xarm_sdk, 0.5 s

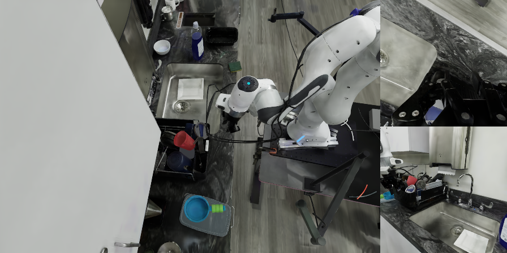R 395 147 322, 18 2 -98, -56 82 -8, 40. Camera 352 660 1324, 19 -42 -88, -97 -24 -10
arm.set_servo_cartesian([394.8, 146.7, 322.5, -175.1, 9.2, -144.7])
arm.set_gripper_position(389)

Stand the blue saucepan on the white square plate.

arm.set_servo_cartesian([378.4, 217.1, 331.5, -178.3, 9.7, -138.5])
arm.set_gripper_position(384)
